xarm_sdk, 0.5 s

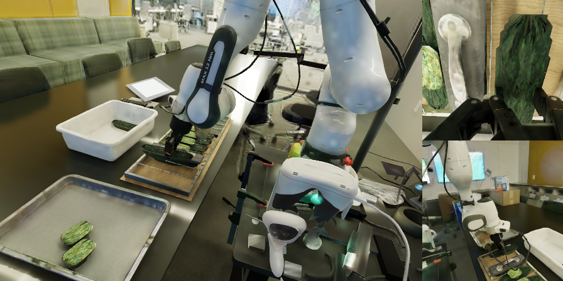R 488 78 94, 26 3 -96, -13 99 -1, 38. Camera 123 716 586, 28 -82 -50, -92 -38 12
arm.set_servo_cartesian([487.8, 78.2, 93.9, -179.5, 15.3, -172.2])
arm.set_gripper_position(366)

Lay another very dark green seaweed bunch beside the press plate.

arm.set_servo_cartesian([480.5, 77.1, 93.6, -179.6, 15.7, -172.2])
arm.set_gripper_position(3)
